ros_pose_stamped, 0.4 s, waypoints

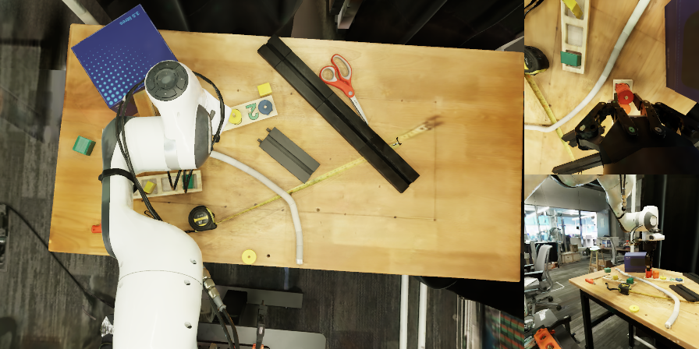R 717 117 66, 0 0 -100, 91 42 0, 35. Camera 547 -51 1023, 6 1 -100, 12 -99 0
pose: {position: {x: 0.7168, y: 0.1172, z: 0.0663}, orientation: {x: -0.541, y: -0.841, z: 0.000, w: 0.001}}
gripper: {position: 0.0354}

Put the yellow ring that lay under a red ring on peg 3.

pose: {position: {x: 0.7043, y: 0.1104, z: 0.0899}, orientation: {x: -0.521, y: -0.854, z: -0.002, w: -0.001}}
gripper: {position: 0.0542}
